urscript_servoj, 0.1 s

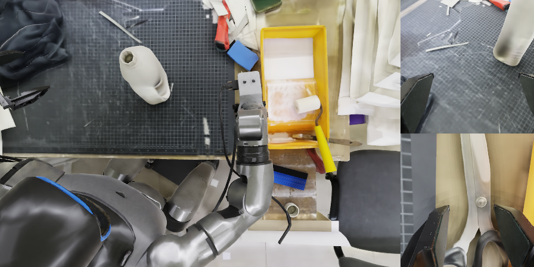R joints -67 -36 41 22 47 77 10, 343 -133 -7, 26 10 -96, 59 -81 7, 40. L joints 39 64 105 -36 -67 85 -51, 156 276 206, 74 -29 -61, -35 -94 2, 82. Camera 230 -93 698, -2 5 -100, 50 -86 -5
servoj([-1.1684, -0.6272, 0.7182, 0.3769, 0.8164, 1.3383, 0.1681]) # right
rq_move(129) # right
servoj([0.6834, 1.1255, 1.8306, -0.6332, -1.1725, 1.4755, -0.8891]) # left
rq_move(0) # left

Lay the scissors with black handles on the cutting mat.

servoj([-1.1646, -0.6266, 0.7238, 0.3648, 0.8239, 1.3365, 0.1650]) # right
rq_move(140) # right
